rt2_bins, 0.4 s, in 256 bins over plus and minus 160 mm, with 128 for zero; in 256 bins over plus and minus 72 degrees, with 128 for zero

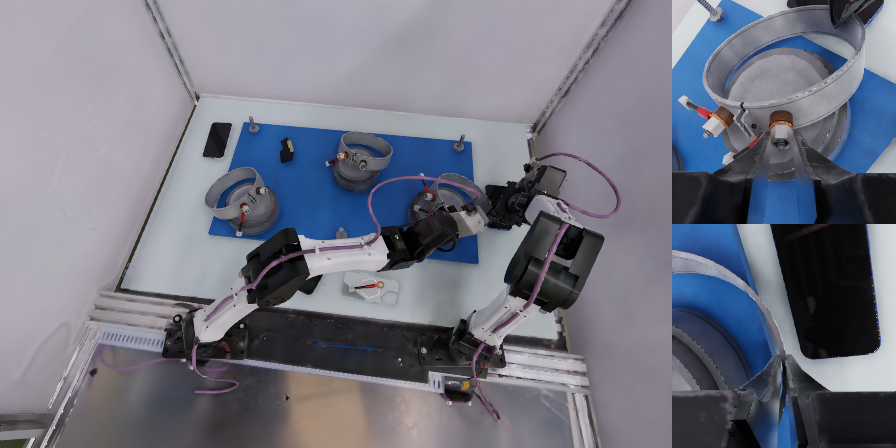R 361 -428 56, 58 4 -81, -35 -89 -30, 5. L 298 -270 127, 68 -63 -38, -73 -55 -41, 17. Camera -149 -25 937, 47 3 -88, 3 -100 -1

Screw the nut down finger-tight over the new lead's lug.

0 128 128 128 128 128 128 255 128 128 127 128 128 128 152
